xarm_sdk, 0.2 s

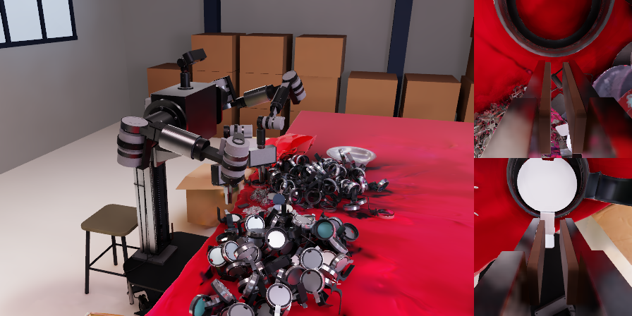R 279 -191 83, 9 -15 -99, -48 -87 9, 9. L 323 146 54, 3 2 -100, 77 64 4, 7. Camera 856 -1677 856, -32 88 -34, 94 34 0
right.set_servo_cartesian([278.7, -191.3, 82.6, 174.8, -8.4, -28.0])
right.set_gripper_position(98)
left.set_servo_cartesian([322.7, 146.0, 54.3, 177.9, 0.1, 130.0])
left.set_gripper_position(75)

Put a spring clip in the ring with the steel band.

right.set_servo_cartesian([278.9, -191.3, 82.4, 174.9, -8.3, -28.0])
right.set_gripper_position(104)
left.set_servo_cartesian([316.5, 154.4, 52.2, 175.1, -2.7, 127.0])
left.set_gripper_position(26)
